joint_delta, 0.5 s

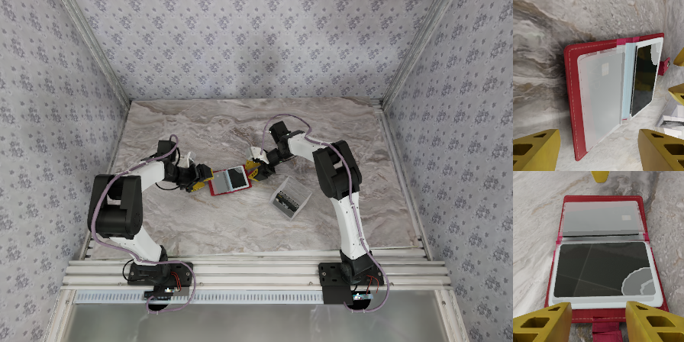R joints 25 132 93 -37 -57 -72, 358 23 37, -24 81 -53, 96 27 -3, 36. L joints -4 95 49 -25 41 -26, 314 180 49, 21 -66 -72, 20 -70 69, 50. Camera -167 -1 955, 50 0 -87, 0 -100 0

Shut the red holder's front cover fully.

R492530478573459503499 L479537486560490471501
